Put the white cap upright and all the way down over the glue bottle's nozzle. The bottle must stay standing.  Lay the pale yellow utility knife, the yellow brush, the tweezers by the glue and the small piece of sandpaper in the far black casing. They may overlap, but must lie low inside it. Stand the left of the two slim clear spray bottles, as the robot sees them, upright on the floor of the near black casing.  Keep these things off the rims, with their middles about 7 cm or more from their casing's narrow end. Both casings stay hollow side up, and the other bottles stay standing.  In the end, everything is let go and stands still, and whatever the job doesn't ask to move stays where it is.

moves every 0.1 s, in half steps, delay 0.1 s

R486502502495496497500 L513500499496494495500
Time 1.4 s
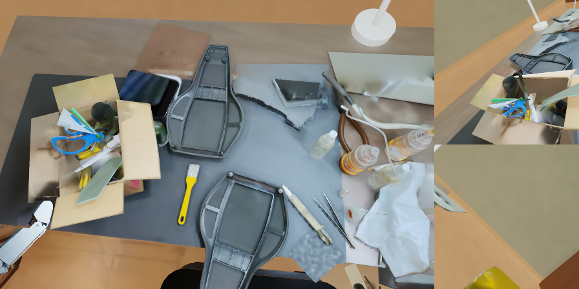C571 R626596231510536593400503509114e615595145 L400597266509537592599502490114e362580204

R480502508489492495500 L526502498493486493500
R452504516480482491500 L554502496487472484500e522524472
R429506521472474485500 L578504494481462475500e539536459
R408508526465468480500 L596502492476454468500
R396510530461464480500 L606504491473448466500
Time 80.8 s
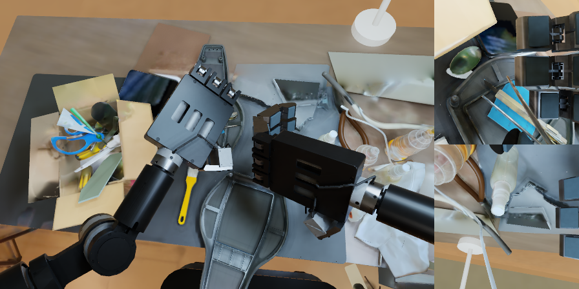C571 R535632288559559556560514421070e616583196 L482635305465593515488479597005e398577216

R502510504
hold
hold
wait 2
L497508500
L495514504
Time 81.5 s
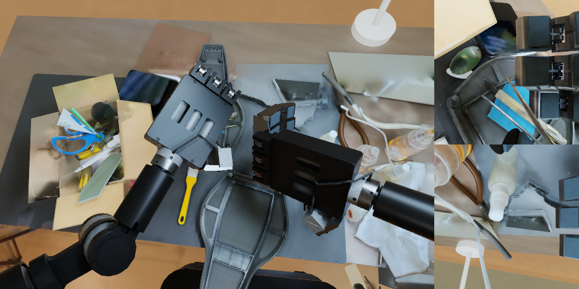C571 R535633289558559555560515421070e615583196 L482635305466593515488479597005e399577217

L491528506
L485540507
L487536505
L492532504500500503500
L495524504500500503509
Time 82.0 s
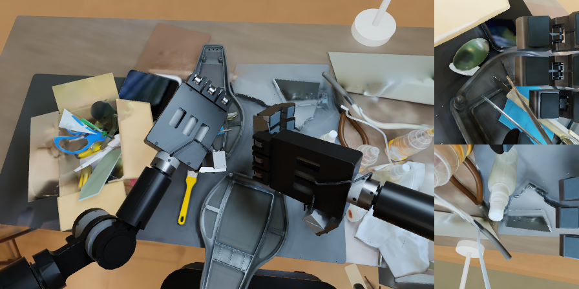C571 R535633289558559555560515421070e615583196 L479645306465593515487480597005e400577217

L499514502500500503509
L500506500500500500511
L501500498500500500511
L500498500500500500507
hold
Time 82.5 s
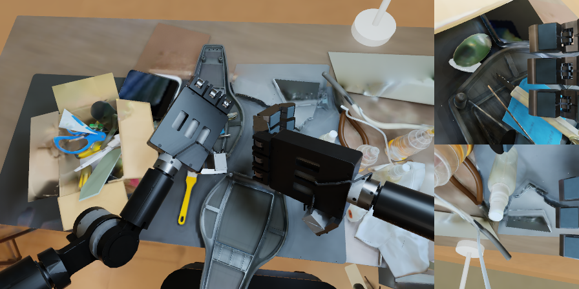C571 R535633289558559555560515421070e615583196 L479647307464592515488479597026e402576217

hold
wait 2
L502496501
L504490501
L512466496500500500511
L518446495500500500511
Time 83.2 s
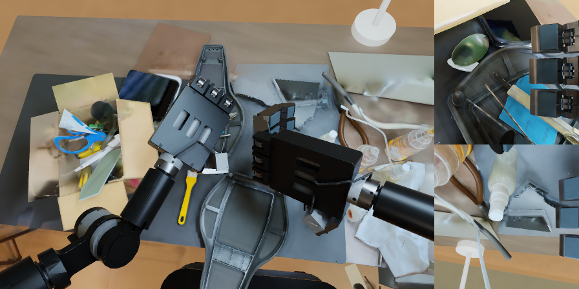C571 R535633289558559555560515421070e615583196 L480644306464592516488479597032e401577217

L510438475496506502514
L504430452495510504511
L483448420493516507516e427530454
L466458398492524511513e409518458
L456482389488526511524
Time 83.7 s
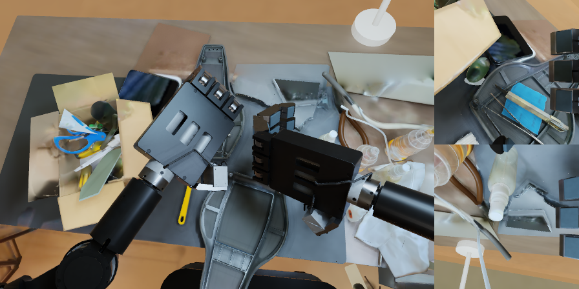C571 R535633289558559555560515421070e615583196 L479627294459589518499480598063e388580212

L449498388488524511520
L443518394491524513526
L438538398491524516520
L439542406494524515514e426482470
L436546414492522514508e432484462
